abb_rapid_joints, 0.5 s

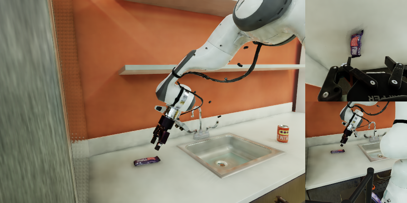R joints -14 32 25 -113 33 144 -103, 614 191 206, 4 52 -85, -99 15 4, 84. Camera -57 449 541, 92 -36 -14, -37 -93 -5
MoveAbsJ [-13.6,31.7,24.7,-113.0,33.3,144.5,-102.7], vmax, fine, tool0;
g_MoveTo 83.6;

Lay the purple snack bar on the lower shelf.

MoveAbsJ [-14.3,41.0,27.4,-109.0,35.8,150.8,-108.5], vmax, fine, tool0;
g_MoveTo 83.2;
